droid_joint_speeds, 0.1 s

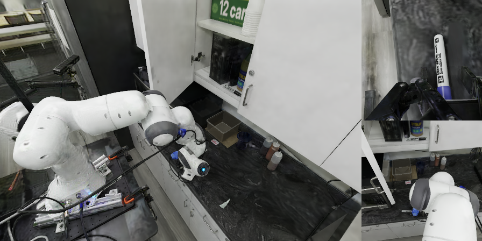R joints -15 83 11 -86 66 142 18, 518 88 20, 7 71 -70, 99 -10 0, 51. Camera 144 -528 1036, 38 64 -67, 85 -52 -1

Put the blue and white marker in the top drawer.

[0.01, 0.00, -0.01, 0.02, -0.01, -0.01, 0.03, 0.88]
